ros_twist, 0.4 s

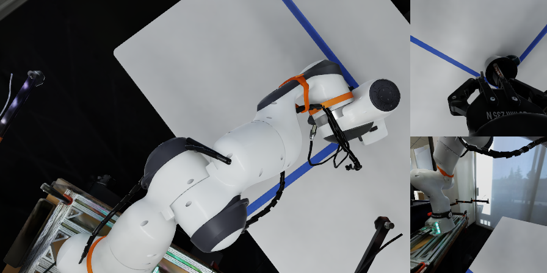R 614 -300 121, -1 1 -100, 99 13 -1, 33. Camera 264 -68 1533, 9 4 -100, 49 -87 1

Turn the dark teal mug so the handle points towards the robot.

twist: {linear: {x: 0.001, y: 0.000, z: -0.045}, angular: {x: 0.00, y: 0.00, z: 0.00}}
gripper: {position: 0.033}
